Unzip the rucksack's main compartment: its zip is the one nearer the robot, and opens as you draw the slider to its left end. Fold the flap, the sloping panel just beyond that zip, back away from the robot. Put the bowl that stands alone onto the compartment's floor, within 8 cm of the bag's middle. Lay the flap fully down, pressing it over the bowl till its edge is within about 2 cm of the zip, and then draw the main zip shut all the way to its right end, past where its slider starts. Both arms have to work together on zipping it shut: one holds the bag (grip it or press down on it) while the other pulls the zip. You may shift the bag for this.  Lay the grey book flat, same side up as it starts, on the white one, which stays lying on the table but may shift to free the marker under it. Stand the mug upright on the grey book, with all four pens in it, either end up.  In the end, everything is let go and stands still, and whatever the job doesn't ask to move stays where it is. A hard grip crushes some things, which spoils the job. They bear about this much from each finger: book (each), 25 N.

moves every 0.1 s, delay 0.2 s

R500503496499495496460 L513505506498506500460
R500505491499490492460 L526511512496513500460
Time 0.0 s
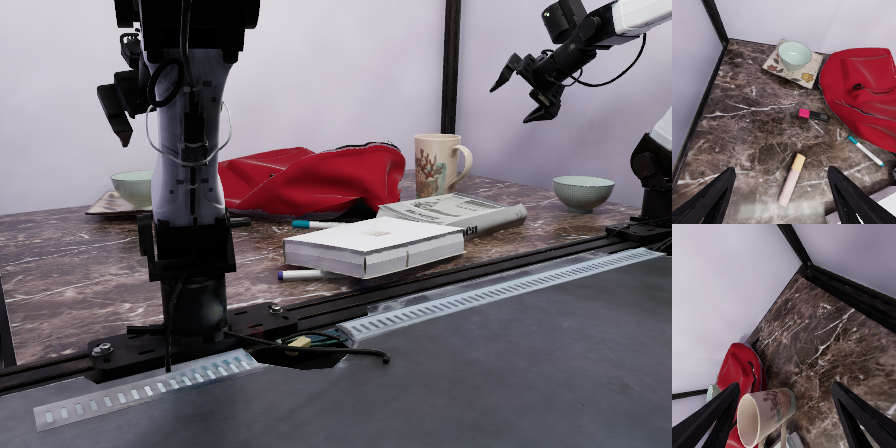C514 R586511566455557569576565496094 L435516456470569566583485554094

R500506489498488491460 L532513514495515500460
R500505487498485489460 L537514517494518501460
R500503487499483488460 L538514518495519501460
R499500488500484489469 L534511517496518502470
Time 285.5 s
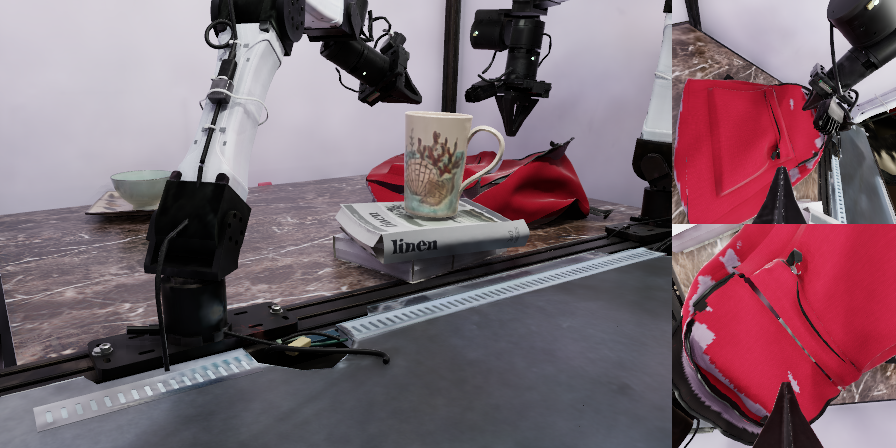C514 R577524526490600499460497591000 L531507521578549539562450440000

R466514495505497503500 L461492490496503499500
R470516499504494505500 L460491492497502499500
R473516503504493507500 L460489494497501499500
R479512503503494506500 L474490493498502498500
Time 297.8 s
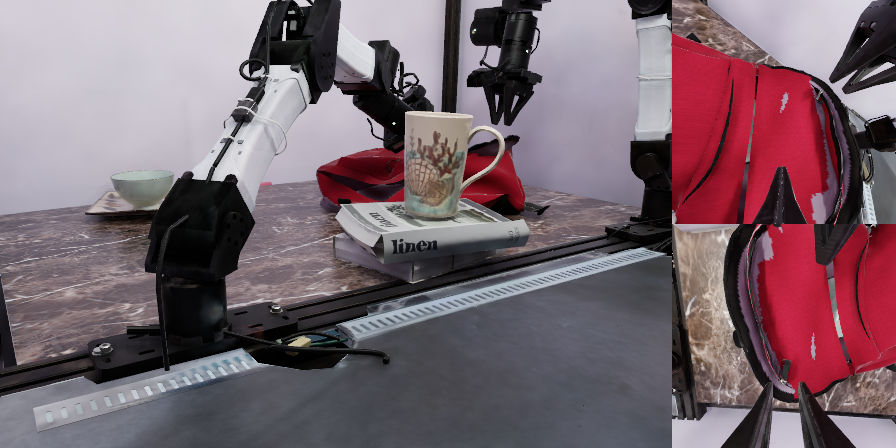C514 R578519542482598489441498580028 L546531533572553544569450447000

L499495500
L499496500
L499495500
L499495500
L499495500
L499496500
L499496500
L499504500
L499511501
L499512500
L499512501
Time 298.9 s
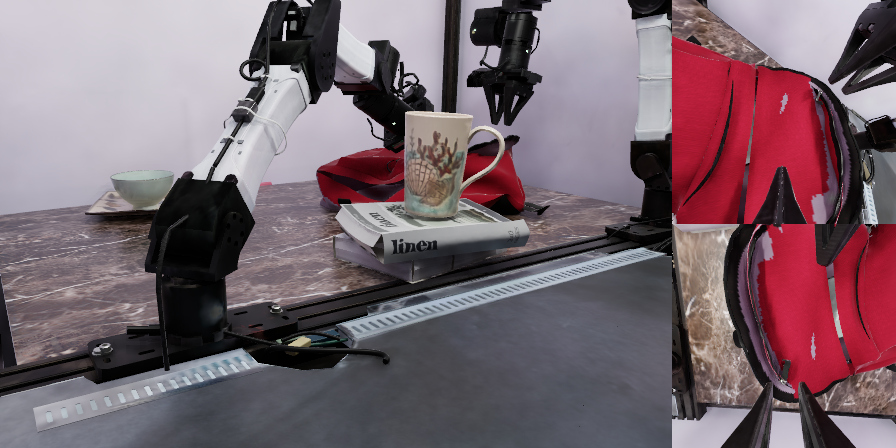C514 R578519542482598489441498580028 L546532533572554544569450447000

L500512502
L500510502
L500511503
L500511502
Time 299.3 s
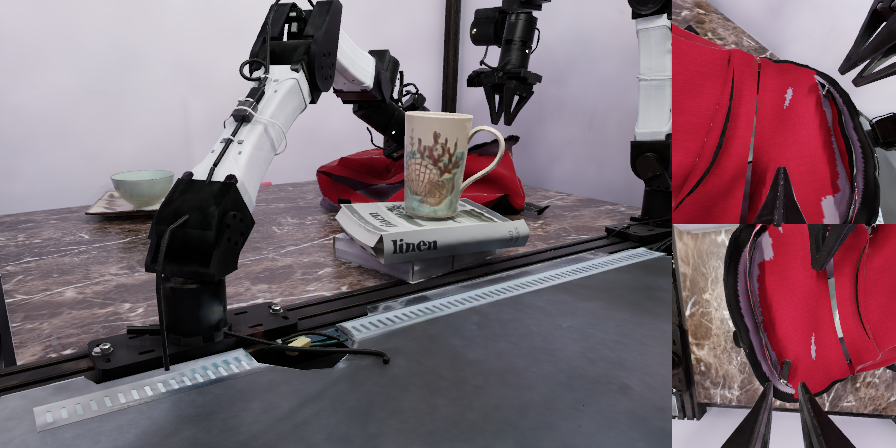C514 R578519542482598489441498580028 L546535532572554544569450447000

L500513502
L499516501
L499517502
L499519501
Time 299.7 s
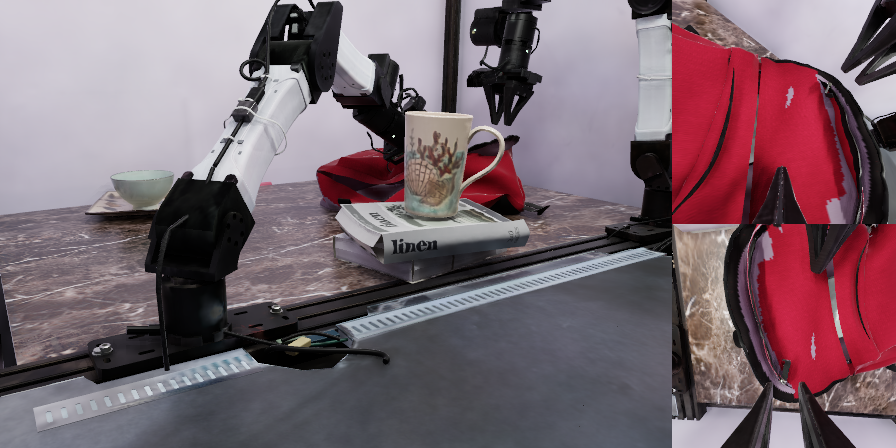C514 R578519542482598489441498580028 L546536533573552544568451446000

L499519501
L499519500
L498519499497500501500
L498519499497500501500
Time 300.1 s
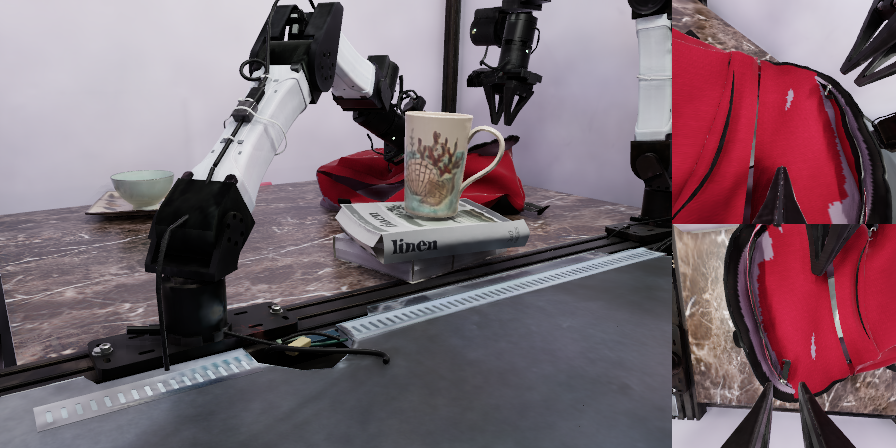C514 R578519542482598489441498580028 L546536533573551545568451445000

L498519499497500501500
L498519499497500501500
L498519499497500501500
L498518499497500501500
L498517499497500501500
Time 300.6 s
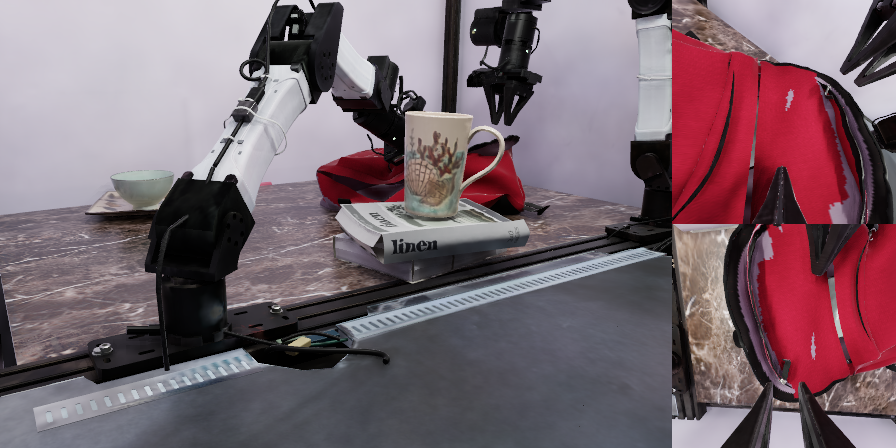C514 R578519542482598489441498580028 L546537533573551546568451445000

L499511499
L499510497496500501500
L498510496496500501500
L498509496496500501500
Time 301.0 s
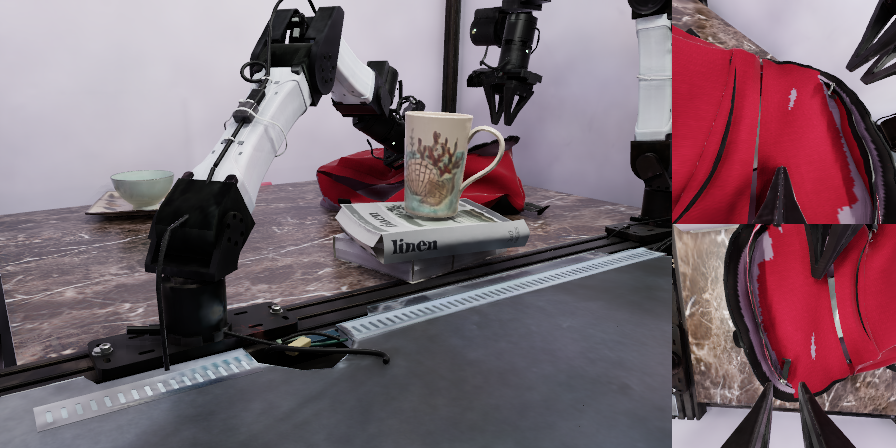C514 R578519542482598489441498580028 L546538534573550546568451445000

L499509496496500501500
L499509496496500501500
L499509496496500501500
L499509496496500501500
L499509496496500501500
L499508496497500501500
L499507497497500501500
L499507497497500501500
L499507497
L499507497
L499507497
L499507498
L499506498
L499506498
L499506498
L499506498
L499506498
L499506498
L500506498
L500506498
L500506498
L500506498
R500507502497508499493 L500508498
R500514504495515497493 L500511498
R500514504495514497495 L500511498
R500516505494516497500 L500511498
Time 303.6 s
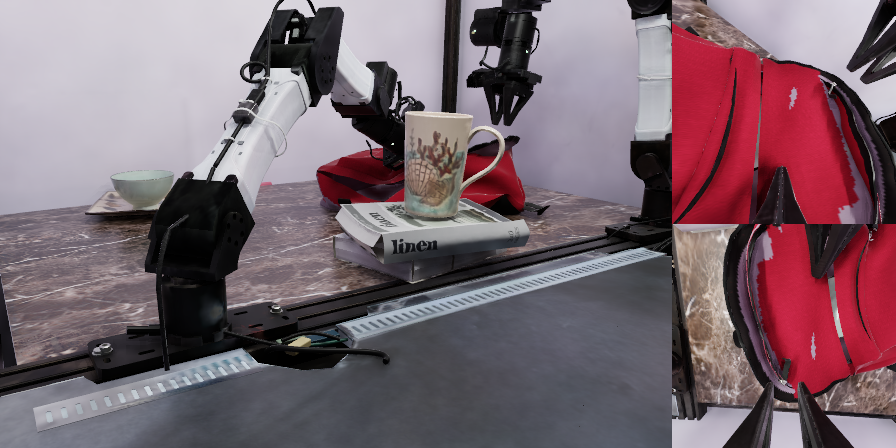C514 R578520542483598489443499582022 L546538534574550546567451445000

R500514505495516498500 L500511498
R501514506495517499500 L500511498
R501511504496513499500 L500511498
R500509503497510500500 L500511498
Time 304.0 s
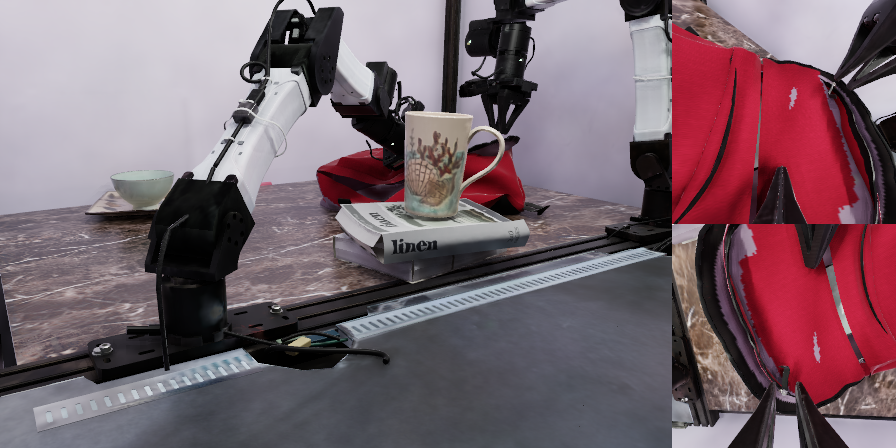C514 R577525543485598486453505588022 L546538534574550545567451445000

R499508502498507501500 L500511498
R500508501498506501500 L500511498
R500509500498505501500 L500511498
R499509500499504502500 L500511498
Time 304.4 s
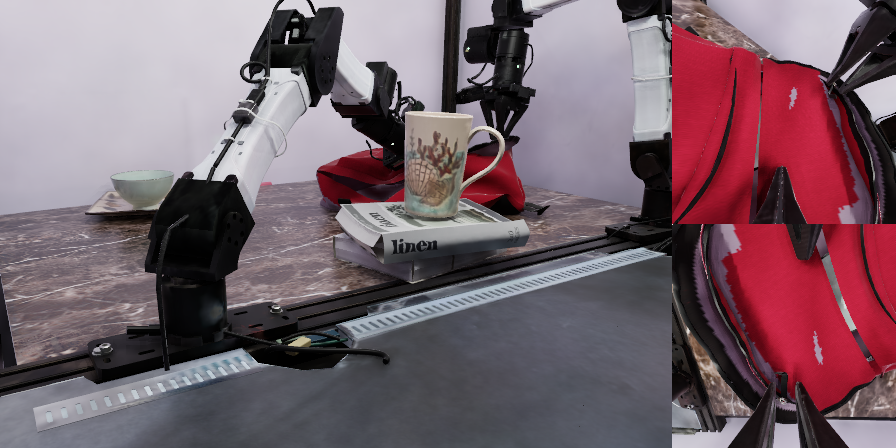C514 R577528543486598485458507590022 L546538534574550545567451445000

R499509500499504502500 L500511498
R499507500499504502500 L500511498
R501507500498503501500 L500511498
R502506500498503500491 L500511498
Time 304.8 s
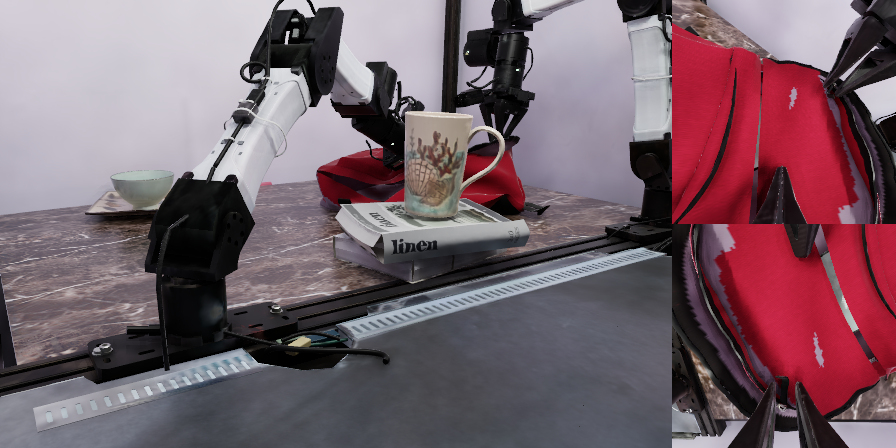C514 R577529543484598486459506591022 L546538534574550545567451445000

R502506500498503500491 L500511498
R503506500498503500487 L500511498
R503505501499503500489 L500511498
R502504501499502500491 L500511498
